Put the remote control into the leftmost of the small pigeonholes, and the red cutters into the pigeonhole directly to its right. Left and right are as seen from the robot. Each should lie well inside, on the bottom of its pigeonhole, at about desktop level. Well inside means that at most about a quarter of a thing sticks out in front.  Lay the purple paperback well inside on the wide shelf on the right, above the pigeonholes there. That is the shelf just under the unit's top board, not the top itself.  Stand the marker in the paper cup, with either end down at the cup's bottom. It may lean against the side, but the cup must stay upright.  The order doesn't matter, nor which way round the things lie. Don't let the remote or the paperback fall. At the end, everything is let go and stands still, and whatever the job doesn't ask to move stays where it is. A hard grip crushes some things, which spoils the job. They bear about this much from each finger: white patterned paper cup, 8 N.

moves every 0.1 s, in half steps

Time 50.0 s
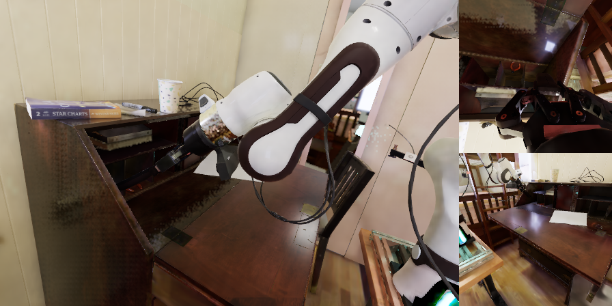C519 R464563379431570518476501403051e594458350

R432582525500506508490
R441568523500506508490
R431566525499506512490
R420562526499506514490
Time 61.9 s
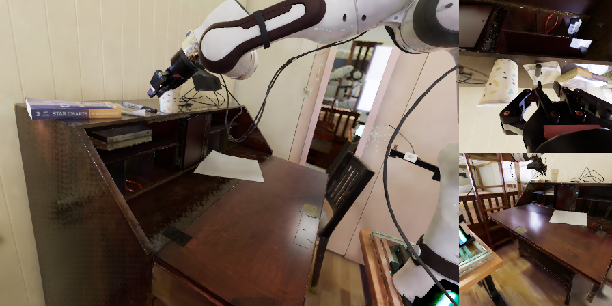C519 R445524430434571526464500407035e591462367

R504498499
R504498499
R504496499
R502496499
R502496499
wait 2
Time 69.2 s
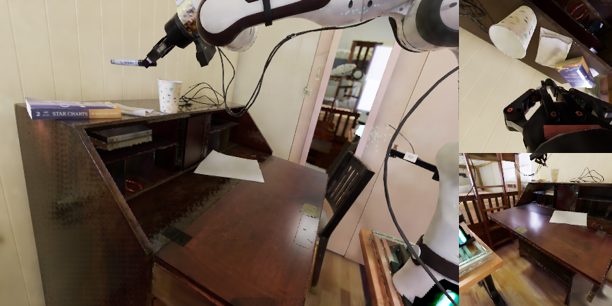C519 R439501429430564532495540408019e591461366

R511476523556452472490e504500511
R511474525558450471490e506500512
R512474527559448469490e506498512
R514472528561448467490e506498512
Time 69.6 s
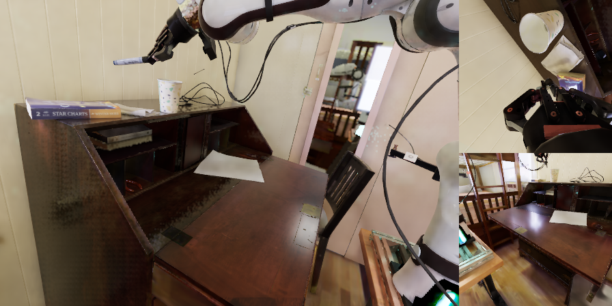C519 R440498433433565534523563426019e592461367

R514470528562446465490e506498512
R516470528562446463490e506498512
R516470528562446463490e506498512
R517468531562446463490e506498510
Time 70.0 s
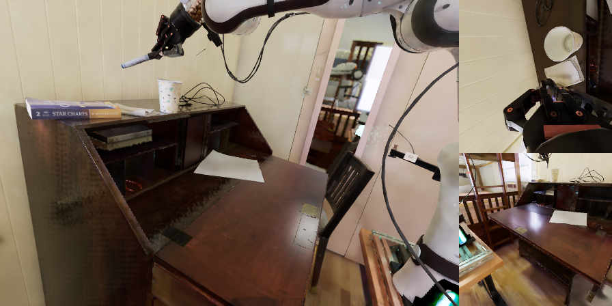C519 R443494438436566539551575457019e592461368

R517468531562446461490e506498510
R519468531561446461490e506498510
R520468529559446460490e506498510
R520468529557448460490e508498510
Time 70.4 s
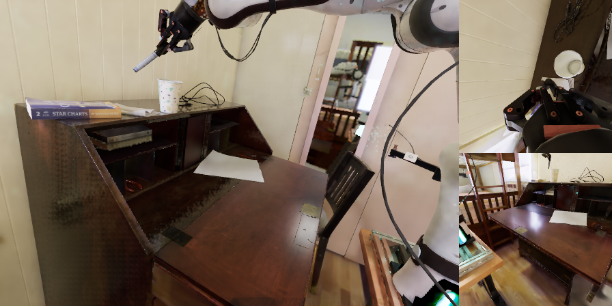C519 R446489443439566543572569496019e592461369

R520468529555448459490e508498510
R520468527552450461490e508498510
R521468525548452460490e506498510
R521470523546456461490e506498508
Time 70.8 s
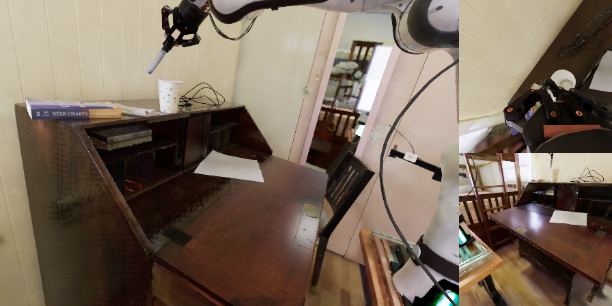C519 R448486448442566547581553526019e593461370

R520472521544458463490e506498508
R518472521539460466490e506498508
R516476518534464467490e506498508
R517476516532466470490e507498506
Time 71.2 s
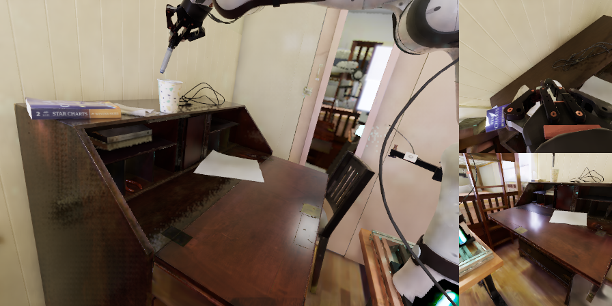C519 R452481453445566551581527551019e593461371

R513478513529470474490e507498506
R512482511524472477490e507498506
R511486507519476480490e505498503
R507490504514480485490e505498503
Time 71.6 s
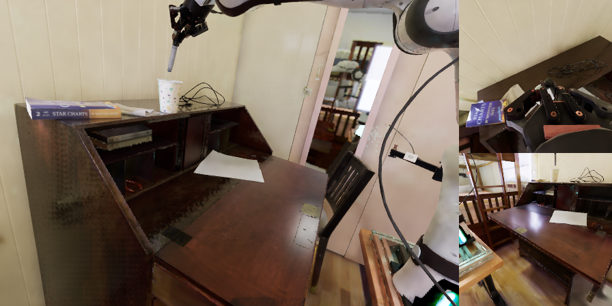C519 R454479455447566554577512562019e593461371

R504492499509486490490e505498503
R503494497506490493490e506498501
R501496494503492495490
R501498494501492496490
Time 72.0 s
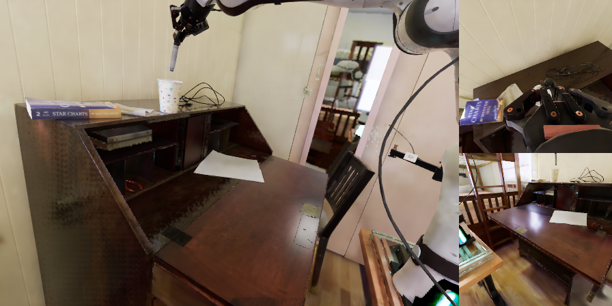C519 R454478456447565554576507565019e593461372

R499498494500492498490
R501498494
R501498494
R501498494
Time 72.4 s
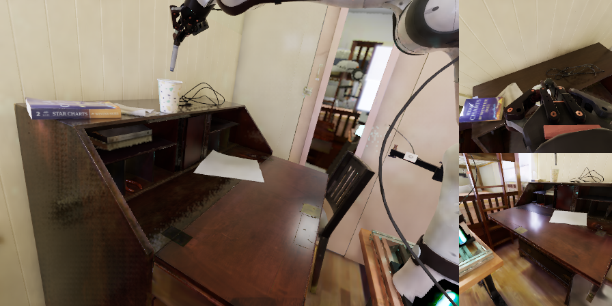C519 R454478456447566554575506566019e594461372

R501498494
R501500496
hold
hold
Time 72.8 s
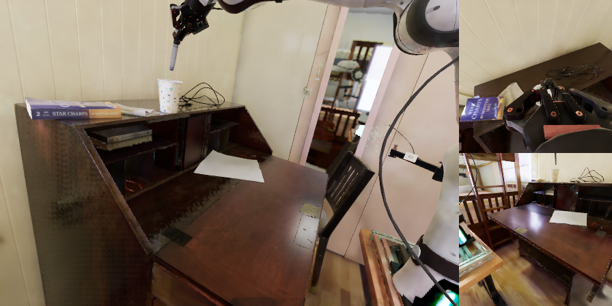C519 R454478455446566553574507567019e594461372

hold
hold
hold
hold
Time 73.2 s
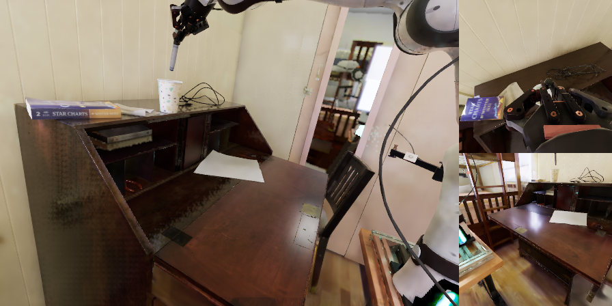C519 R454478455446566553574507567019e594461372

hold
hold
hold
hold
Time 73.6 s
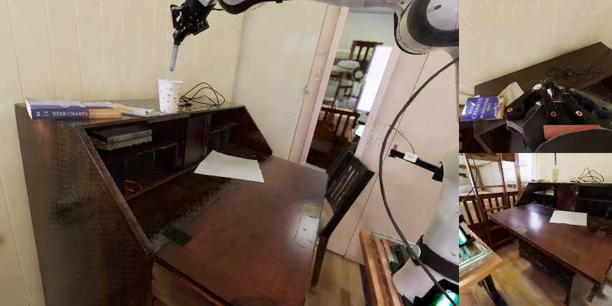C519 R454478455446566553574507567019e594461372

hold
hold
R495526503497500495490
R490554506494502492490
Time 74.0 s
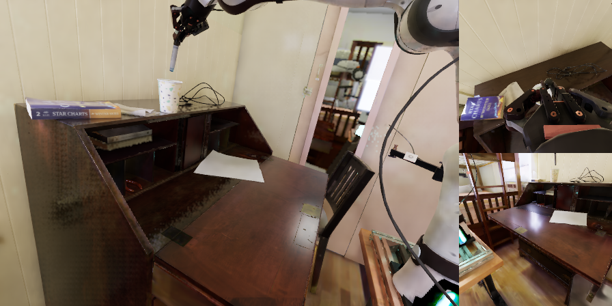C519 R454479455446566552574507567019e594461372

R488580509488502489490
R483598512487502485490
R483576512491500488490
R481572512492500490490
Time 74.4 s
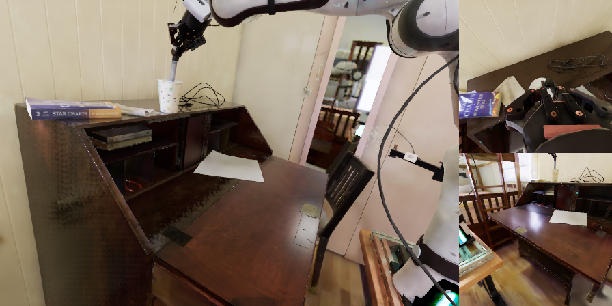C519 R453492456450572549574507567019e592463373

R481570510492500490490
R482564508492500490490
R484560508494500492490
R484554508496502493490
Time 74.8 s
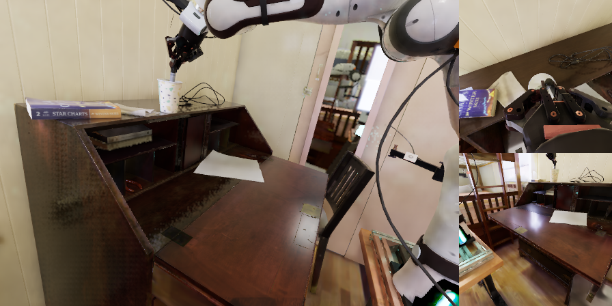C519 R452501456453575546574506566019e590466375

R486548507
R486548505e487520520
R486548505e489518520
R490534508
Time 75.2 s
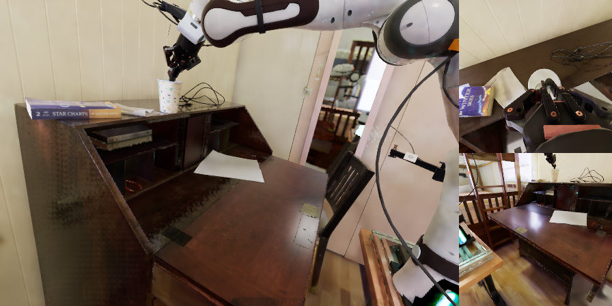C519 R452508456454577544574506567019e589467376

R491520510
R491510510
R492504508
R492502508
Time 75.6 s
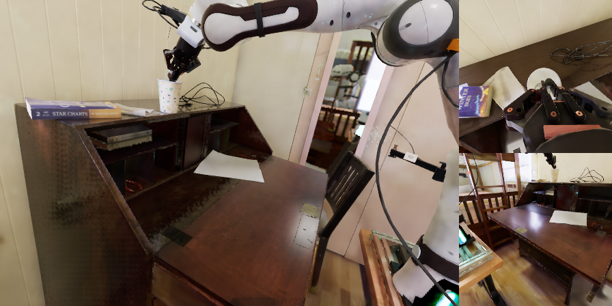C519 R452510457454577544574505567019e589467377

R492504506
R492502506500502502540
R492500506500500500540
R495498505500500500540
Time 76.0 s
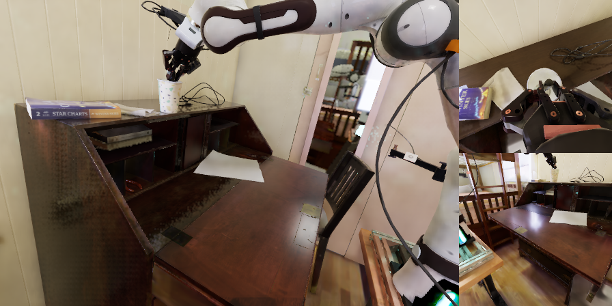C519 R451511457454577545575506566034e588468377

R495496505500500500532
R496498501500500500522
R498500500500500500512
hold
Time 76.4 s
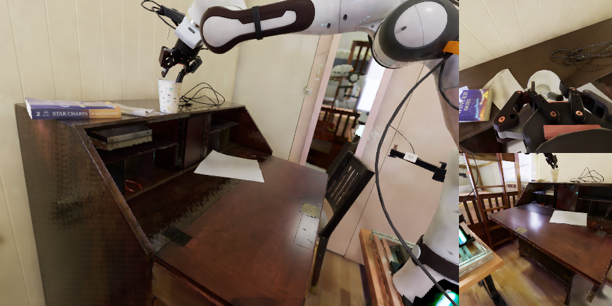C519 R450510458454576545575506566061e588468378

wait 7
R511480490
R519460482
R530438470
R542424461
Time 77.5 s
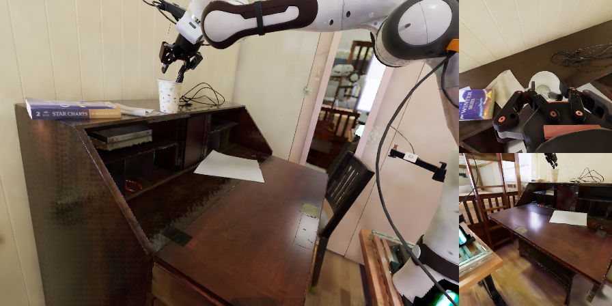C519 R451505456453576546575507566061e589467377

R557416441
R569416424
R573430416497500493500
R574442419497500493500
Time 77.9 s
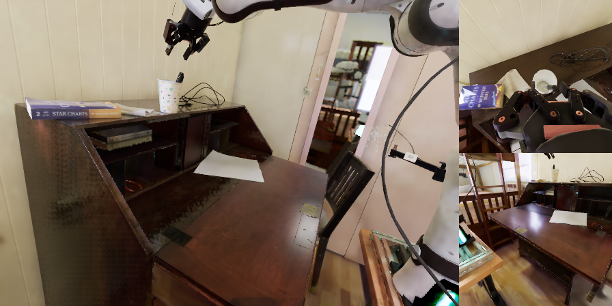C519 R456491448452575545574507567061e595461372

R561470442497502495500
R547492464
R535510482
R527518490
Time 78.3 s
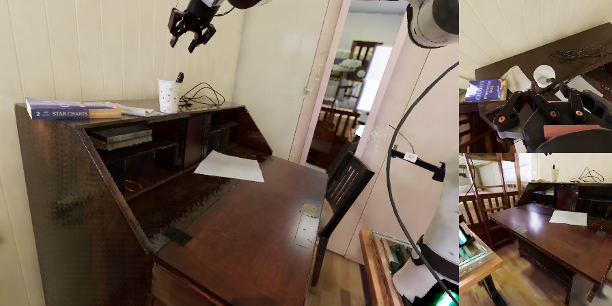C519 R460487443453576545574507567061e600457369

R522516493
R520510492
R518504494
R515500495
